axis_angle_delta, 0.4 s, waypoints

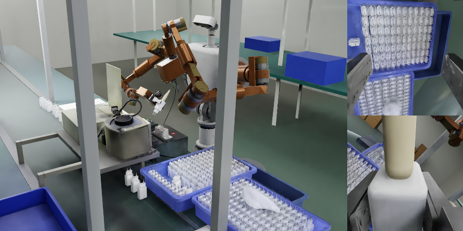R 226 -77 308, 0 100 0, 74 0 67, 23. L 296 210 478, -34 -3 -94, -94 -1 34, 46. Camera 1241 1540 933, -53 -78 -34, -83 56 0

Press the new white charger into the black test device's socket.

right position: -0.2 -3.8 -1.5; rotation: 0.00 1.00 -0.01 32.1; gripper: 1.6
left rotation: -0.02 0.07 1.00 0.1; gripper: 4.6
